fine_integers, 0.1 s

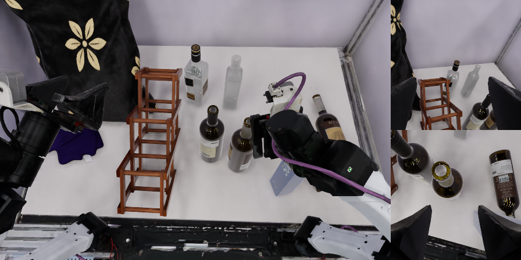R 208 -153 319, 77 22 -60, 25 -97 -2, 59. L 202 215 529, 93 -32 16, -35 -91 22, 84. Camera -120 -7 981, 45 3 -89, 2 -100 -2
20761,-15301,31873,-26745,-3280,-13351,5947,20229,21495,52897,17974,-900,20367,8440

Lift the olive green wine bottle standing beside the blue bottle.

20931,-13852,29925,-26987,-2981,-13130,5918,20229,21495,52898,17962,-897,20373,8440
